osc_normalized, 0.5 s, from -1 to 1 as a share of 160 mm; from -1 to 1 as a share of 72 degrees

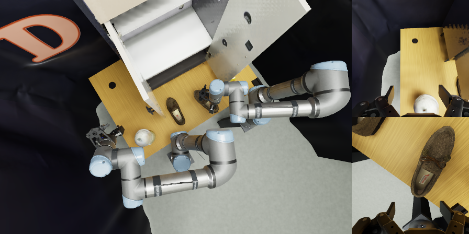R 224 -82 176, -23 -7 -97, 64 -76 -10, 88. L 375 531 430, 48 0 -88, 0 -100 0, 87. Camera 204 233 1288, 7 -4 -100, -50 -87 0

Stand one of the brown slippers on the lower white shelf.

[-0.022, 0.033, -0.109, -0.028, 0.011, -0.024, -1.00, 0.000, 0.000, 0.000, 0.000, 0.000, 0.000, -0.99]
